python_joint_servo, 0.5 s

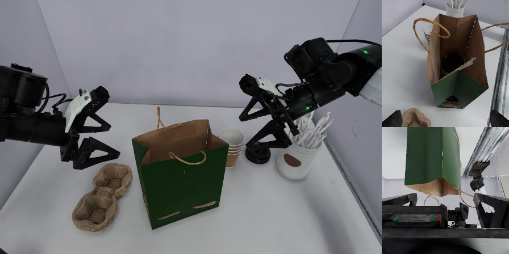R joints 30 91 99 -68 -43 -46, 253 -118 323, -3 77 -64, -100 0 5, 92. L joints -26 59 63 -43 33 21, 225 187 305, 34 -77 -54, -90 -43 4, 92. Camera -149 14 676, 75 -1 -66, 2 -100 3
right.servo_j([0.523, 1.590, 1.735, -1.190, -0.746, -0.809])
right.gripper.move(0.092)
left.servo_j([-0.453, 1.037, 1.107, -0.749, 0.571, 0.364])
left.gripper.move(0.092)

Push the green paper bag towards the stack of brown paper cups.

right.servo_j([0.486, 1.492, 1.682, -1.142, -0.708, -0.742])
left.servo_j([-0.416, 0.939, 1.035, -0.696, 0.657, 0.388])
